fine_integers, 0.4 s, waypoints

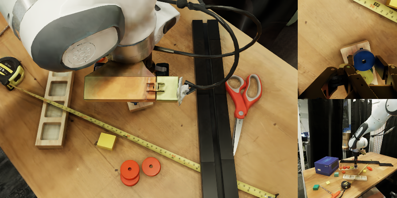R 608 -129 44, 0 0 -100, -60 80 0, 35. Camera 406 -336 568, 35 29 -89, 61 -79 -2
60785,-12940,4395,9916,-29794,32,3539

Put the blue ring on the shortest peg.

61551,-13159,4176,9895,-29771,17,0
